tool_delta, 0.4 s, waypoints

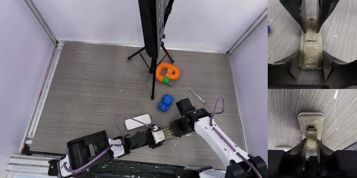R 206 852 135, 0 100 -1, 28 -1 -96, 22. L 152 874 118, 92 28 28, 30 0 -96, 49. Camera 892, 1 92 40, 100 -1 0

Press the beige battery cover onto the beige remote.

R500501501500500500511 L497500500500498500458
